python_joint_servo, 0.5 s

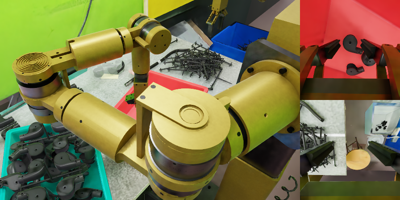R joints -35 37 74 -96 67 135 34, 424 -459 83, -2 1 -100, 2 -100 -1, 91. L joints -5 68 1 -114 -95 89 -146, 310 218 25, -1 -1 -100, 63 -78 0, 60. Camera -78 635 670, 48 -56 -67, -76 -65 1
right.servo_j([-0.612, 0.652, 1.295, -1.672, 1.167, 2.358, 0.593])
right.gripper.move(0.091)
left.servo_j([-0.081, 1.182, 0.024, -1.982, -1.654, 1.561, -2.545])
left.gripper.move(0.060)

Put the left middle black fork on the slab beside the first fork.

left.servo_j([-0.052, 1.188, 0.010, -1.977, -1.631, 1.578, -2.549])
left.gripper.move(0.061)
